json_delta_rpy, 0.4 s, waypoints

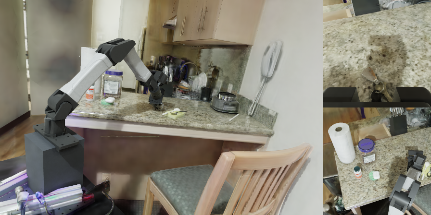R 595 12 12, 77 33 -55, 39 -92 -1, 14. Camera -302 -637 351, 79 54 -29, 60 -79 15

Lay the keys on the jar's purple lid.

{"arm": {"position": {"x": -6.8, "y": -1.7, "z": 43.5}, "rotation": {"roll": 0.3, "pitch": 0.3, "yaw": -0.3}, "grip": 0.00}}
